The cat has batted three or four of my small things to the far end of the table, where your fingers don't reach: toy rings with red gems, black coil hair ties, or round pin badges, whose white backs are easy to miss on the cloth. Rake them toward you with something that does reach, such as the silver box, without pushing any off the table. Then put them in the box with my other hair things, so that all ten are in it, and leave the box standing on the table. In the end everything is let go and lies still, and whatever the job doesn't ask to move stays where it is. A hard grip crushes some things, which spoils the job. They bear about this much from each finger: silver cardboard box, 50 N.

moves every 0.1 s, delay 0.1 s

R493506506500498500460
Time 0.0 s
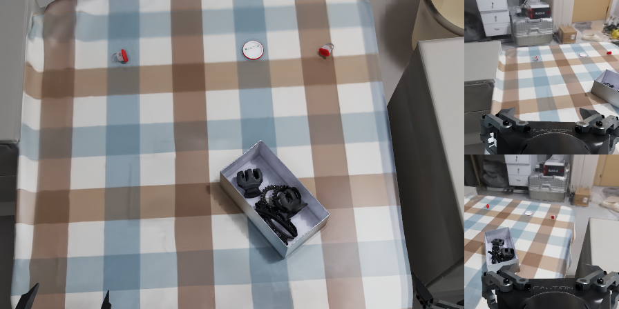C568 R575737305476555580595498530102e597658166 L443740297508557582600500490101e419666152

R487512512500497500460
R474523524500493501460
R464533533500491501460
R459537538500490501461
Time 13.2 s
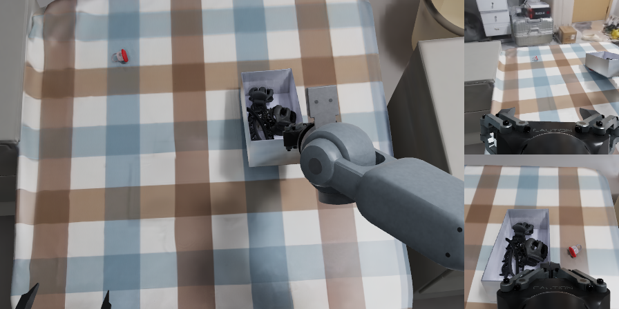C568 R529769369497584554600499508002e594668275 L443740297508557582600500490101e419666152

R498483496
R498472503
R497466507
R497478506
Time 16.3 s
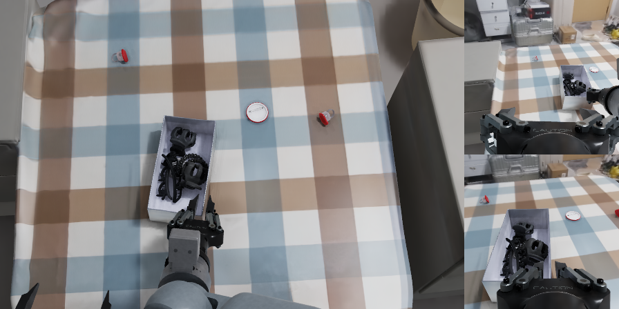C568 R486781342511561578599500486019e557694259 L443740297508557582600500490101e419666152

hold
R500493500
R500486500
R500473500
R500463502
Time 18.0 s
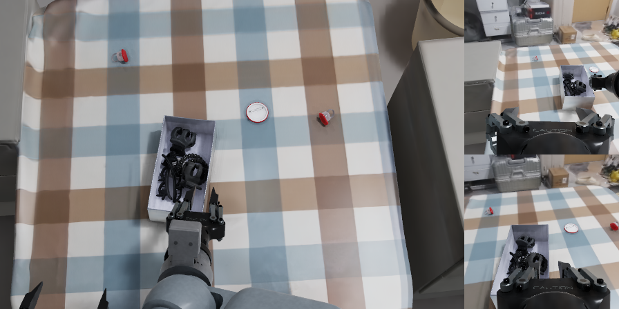C568 R490769341509562578599500489049e570691259 L443740297508557582600500490072e420668154

R548474490496488500540 L506510516500500500460
R556468491497487500529e582467485 L514522532501500499462
R555465490497486500517e578460481 L519532544501501499474
R555467488496487501505 L521538549500501500489
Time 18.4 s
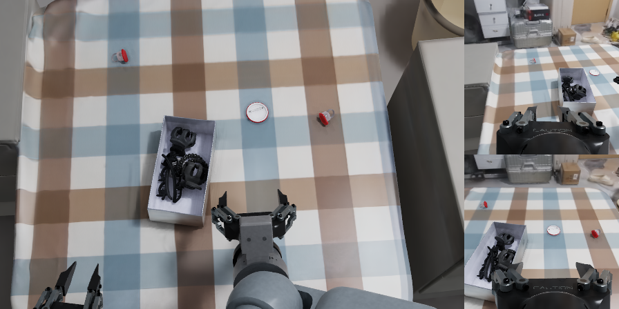C568 R512759337496566575600498507088e597678255 L448746310509555583599499490025e422678163

R558467488496487500500 L521540550500501500500
R556466490497486500500 L523540550e506535555
R556465491497486499500 L522541550500500499500e504530557
R557468492497488499500e542431471 L522540548
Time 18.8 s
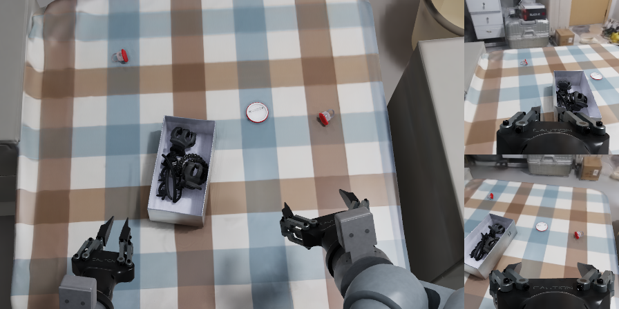C568 R537747331481572567596499527089e622653246 L457760332510553584599499489023e427693185

R556469492497488499500e532432469 L521541546500501500500
R543478493498491499500 L515531533
R530485496499494499500 L510524521e495506532
R510493498 L505513508e491502517
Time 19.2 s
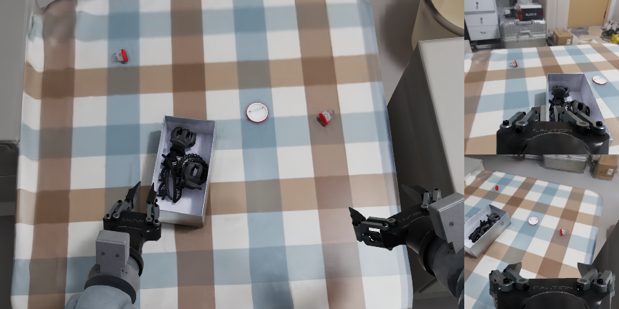C568 R554739327472574561591501541089e632632237 L464772347510553584599498489023e431700201

R505496503 L501505502
R499498502 L499503498
R499498502 L500502499
R499498502
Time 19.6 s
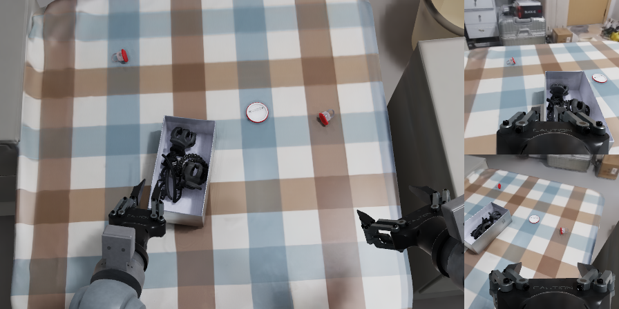C568 R555738328473574561591500541089e633629236 L464773348511553584599499488023e429700205

R499498502
R499498501
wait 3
L500506500
L500513500
L500516499
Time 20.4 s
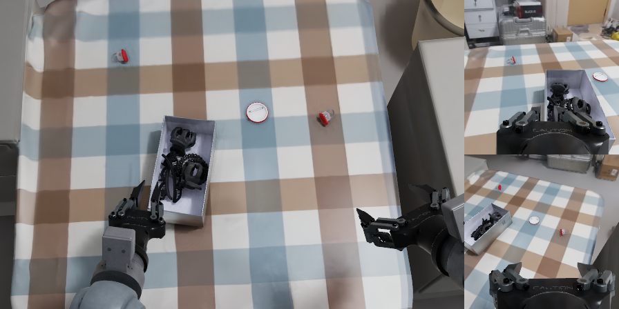C568 R555737328472574561591500541089e633629236 L463775347510553584599499488023e429700205

L501514499e491500509
L501512500e489499510
L499511500
L500507500500499499478
